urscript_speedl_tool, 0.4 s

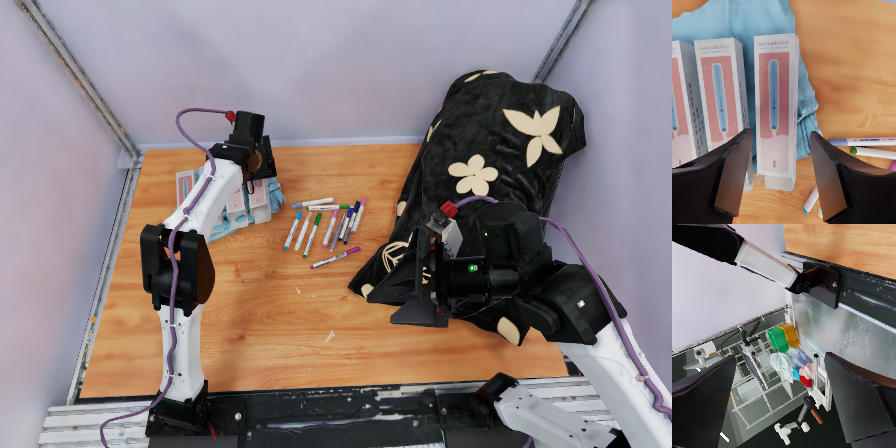R 82 538 165, -87 47 11, 46 88 -10, 82. L -201 783 589, -12 76 63, 98 -1 20, 58. Camera 902, 1 87 49, 100 -1 0

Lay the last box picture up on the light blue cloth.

speedl(in_tool([0.000, 0.000, 0.000, 0.00, 0.00, 0.00]), a=5) # right
rq_move(17) # right
speedl(in_tool([0.008, -0.062, -0.128, 0.03, 0.23, -0.01]), a=5) # left
rq_move(87) # left
